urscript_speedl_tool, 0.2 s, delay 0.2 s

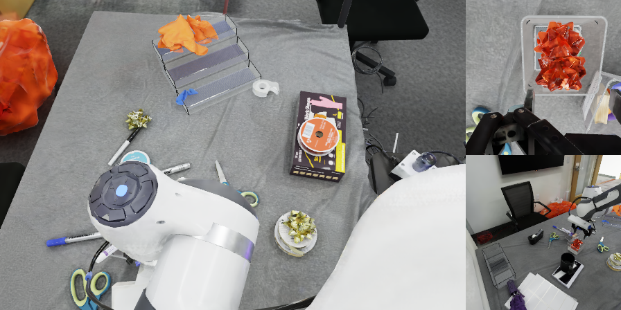R -110 614 98, -2 100 -1, -100 -2 -7, 79. Camera 742, 0 89 46, 100 0 0

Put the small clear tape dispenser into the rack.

speedl(in_tool([-0.132, -0.069, -0.004, -0.01, 0.01, -0.06]), a=5)
rq_move(0)
